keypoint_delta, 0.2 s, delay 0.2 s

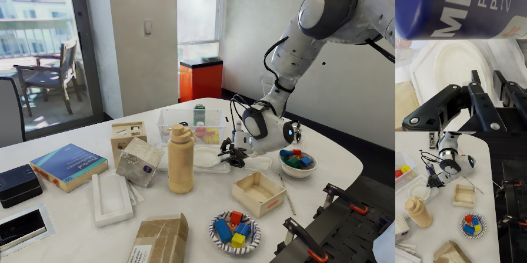R 116 604 906, -55 64 54, 53 76 -37, 23. Camera 639, 1 47 88, 100 -2 0

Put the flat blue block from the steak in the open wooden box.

R504495494501504496496497499
